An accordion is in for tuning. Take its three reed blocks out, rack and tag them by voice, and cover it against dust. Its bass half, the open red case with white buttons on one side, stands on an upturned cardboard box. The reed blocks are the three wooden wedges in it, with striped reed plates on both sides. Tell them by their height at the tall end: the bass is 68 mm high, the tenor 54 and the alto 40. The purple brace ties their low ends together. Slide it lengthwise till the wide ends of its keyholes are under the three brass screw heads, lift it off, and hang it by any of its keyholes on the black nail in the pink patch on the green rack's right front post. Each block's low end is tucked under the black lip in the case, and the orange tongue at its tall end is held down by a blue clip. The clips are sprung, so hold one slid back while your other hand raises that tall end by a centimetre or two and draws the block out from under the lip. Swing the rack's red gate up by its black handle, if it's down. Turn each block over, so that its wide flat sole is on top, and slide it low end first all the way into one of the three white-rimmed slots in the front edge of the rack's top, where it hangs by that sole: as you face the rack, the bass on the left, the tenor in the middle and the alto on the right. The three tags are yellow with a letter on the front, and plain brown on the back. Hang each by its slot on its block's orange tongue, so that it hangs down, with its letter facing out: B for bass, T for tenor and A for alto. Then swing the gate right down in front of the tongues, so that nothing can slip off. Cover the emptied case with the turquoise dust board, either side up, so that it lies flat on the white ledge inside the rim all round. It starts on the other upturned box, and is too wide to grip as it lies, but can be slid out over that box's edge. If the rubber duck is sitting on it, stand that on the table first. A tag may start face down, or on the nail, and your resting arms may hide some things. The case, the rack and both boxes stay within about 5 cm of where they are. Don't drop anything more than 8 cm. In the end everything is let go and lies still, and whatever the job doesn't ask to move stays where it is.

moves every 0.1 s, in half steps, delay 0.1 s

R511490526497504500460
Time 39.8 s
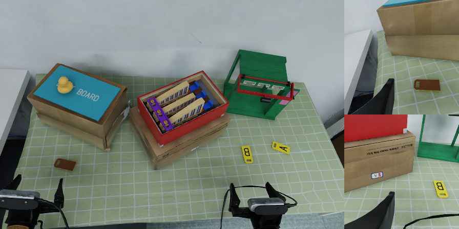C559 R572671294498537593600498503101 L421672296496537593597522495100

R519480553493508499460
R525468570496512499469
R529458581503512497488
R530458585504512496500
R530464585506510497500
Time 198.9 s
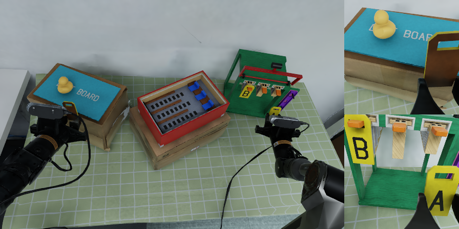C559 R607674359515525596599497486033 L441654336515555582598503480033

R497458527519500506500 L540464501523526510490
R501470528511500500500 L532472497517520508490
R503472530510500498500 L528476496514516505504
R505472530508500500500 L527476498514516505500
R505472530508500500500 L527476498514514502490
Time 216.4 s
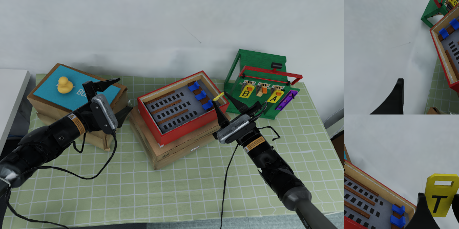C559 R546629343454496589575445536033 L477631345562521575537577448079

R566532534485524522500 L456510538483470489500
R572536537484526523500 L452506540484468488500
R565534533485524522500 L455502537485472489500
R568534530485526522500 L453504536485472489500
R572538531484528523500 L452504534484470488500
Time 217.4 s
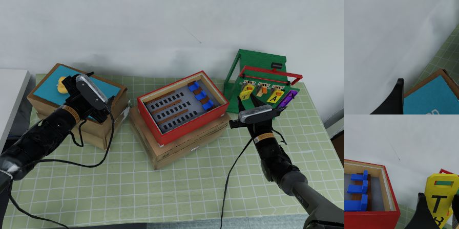C559 R571645355487509599596475515033 L459638355533536587565558451079

R569544523488526522500 L453506524484470485500
R566544520489526520500 L456504522484472485500
R567546519489526520500 L455504519484472485500
R567552516488526522500 L454506517482472484500
R566552514488524519500 L457504517484474485500
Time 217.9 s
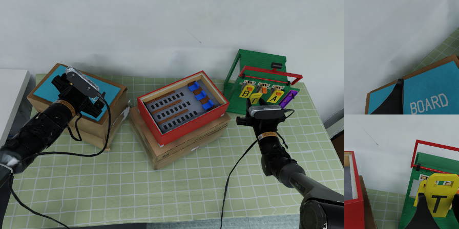C559 R583656359502517598599489500033 L451641358520545587578547458079

R563554517488524519500 L452508516482472484500
R563558520488526519490 L450508516480472484500
R549542515492520514504 L458504513484476485500
R535524530496512510500 L458506510482476484500
R523508546499506504500 L452508510479472481500
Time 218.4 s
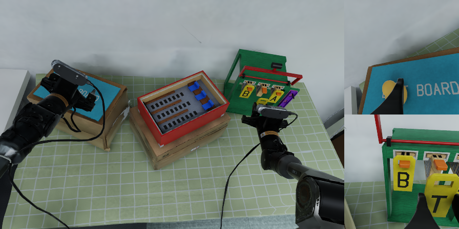C559 R593667363513527595599499487033 L442645360510556582589532467079

R516500539500504503490 L445510509477468478500
R511498521 L445512506475468477500
R506498505501502501504 L462504506484478485500
R503498503 L466502504485480484500
R503496503 L466500504487480485500
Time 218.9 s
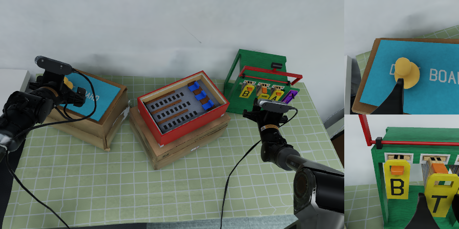C559 R594667367514528595599500485033 L434648360503568573597517481079

R501496501 L465500506487480485500
R501496501 L473498505491486489500
R501496501 L477496504494488489500
R501496501 L479496505494488489500
R501496501 L478494507495488490500
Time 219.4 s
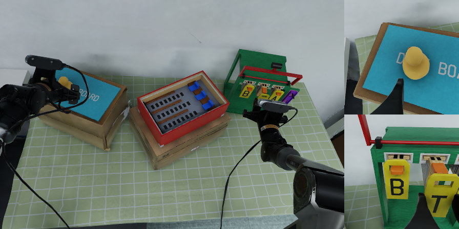C559 R594667367514528595599501485033 L428650359502575566599506491079

L478496507494488492500
L479496505494488492500
L479496505494490492500
L485492505497492492500
L489490506501494496500
